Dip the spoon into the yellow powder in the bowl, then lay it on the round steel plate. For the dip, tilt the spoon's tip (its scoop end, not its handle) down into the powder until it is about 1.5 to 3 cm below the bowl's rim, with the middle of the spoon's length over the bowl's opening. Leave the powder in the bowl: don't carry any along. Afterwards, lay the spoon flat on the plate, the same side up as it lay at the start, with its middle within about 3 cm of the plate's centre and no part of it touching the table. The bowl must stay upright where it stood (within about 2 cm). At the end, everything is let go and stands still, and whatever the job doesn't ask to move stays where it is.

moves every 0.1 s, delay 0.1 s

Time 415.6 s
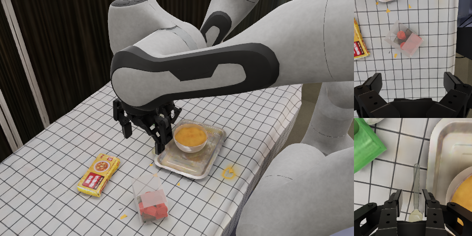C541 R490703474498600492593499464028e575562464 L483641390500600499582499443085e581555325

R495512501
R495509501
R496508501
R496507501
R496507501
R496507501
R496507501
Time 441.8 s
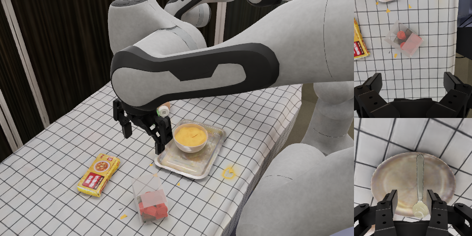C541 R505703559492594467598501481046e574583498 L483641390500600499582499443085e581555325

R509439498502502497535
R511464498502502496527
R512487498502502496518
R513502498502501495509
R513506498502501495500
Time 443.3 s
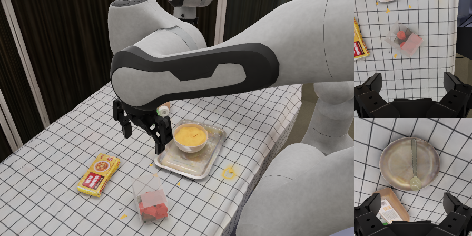C541 R507684558494595468598500480085e579574493 L483641390500600499582499443085e581555325

R500502501
hold
hold
hold
hold
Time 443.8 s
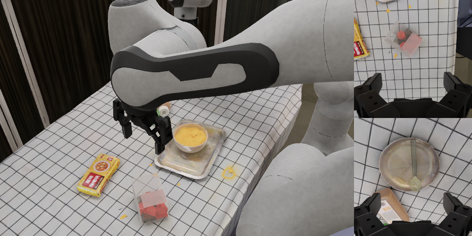C541 R507685558494595469598500480085e579574493 L483641390500600499582499443085e581555325

hold
hold
hold
hold
hold
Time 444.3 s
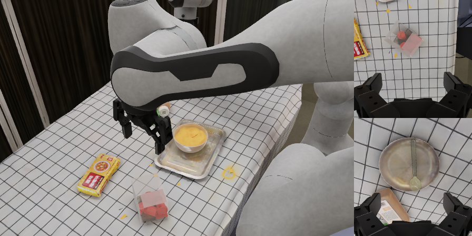C541 R507685558494595469598500480085e579574493 L483641390500600499582499443085e581555325

hold
hold
hold
hold
hold
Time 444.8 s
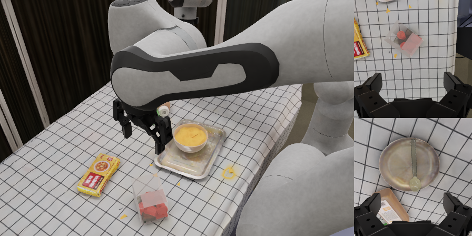C541 R507685558494595469598500480085e579574493 L483641390500600499582499443085e581555325

done
